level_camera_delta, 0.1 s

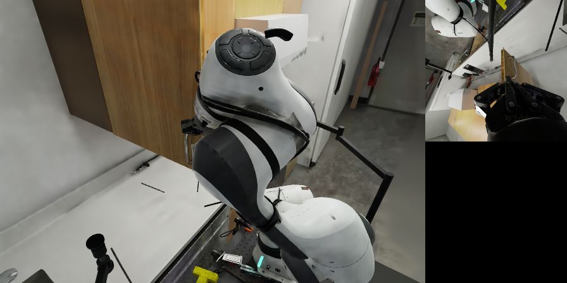R -18 287 525, -16 70 70, -97 1 -24, 0. Camera 1145, 0 51 86, 100 0 0

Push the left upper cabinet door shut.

R445496527500501502499
